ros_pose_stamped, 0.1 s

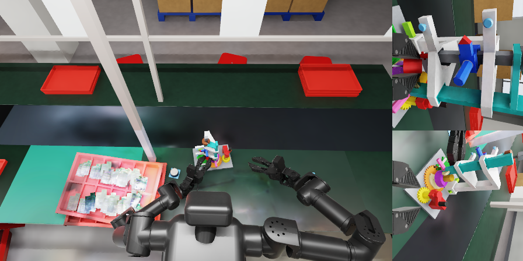R 420 -265 183, 55 65 -53, 76 -65 0, 31. L 471 -12 107, 86 -43 -28, -44 -90 5, 24. Camera -89 12 1319, 53 3 -85, 3 -100 -2
right_pose: {position: {x: 0.4198, y: -0.2645, z: 0.1833}, orientation: {x: -0.794, y: -0.368, z: -0.439, w: 0.203}}
right_gripper: {position: 0.0314}
left_pose: {position: {x: 0.4711, y: -0.0119, z: 0.1073}, orientation: {x: 0.783, y: -0.167, z: 0.579, w: 0.154}}
left_gripper: {position: 0.0238}

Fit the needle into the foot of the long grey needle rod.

right_gripper: {position: 0.0328}
left_pose: {position: {x: 0.4743, y: -0.0086, z: 0.1088}, orientation: {x: 0.767, y: -0.228, z: 0.566, w: 0.198}}
left_gripper: {position: 0.0000}
